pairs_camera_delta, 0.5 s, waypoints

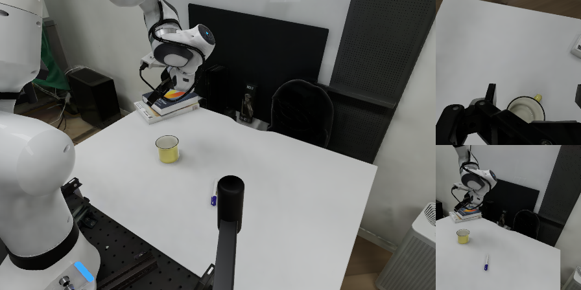R -229 -170 1065, -59 42 69, 39 -60 70, 84. Camera 809, 0 -80 -60

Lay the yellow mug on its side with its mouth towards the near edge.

position x=+82 y=+139 z=+126 rotation rx=-15.2 ry=+26.7 rz=+29.0
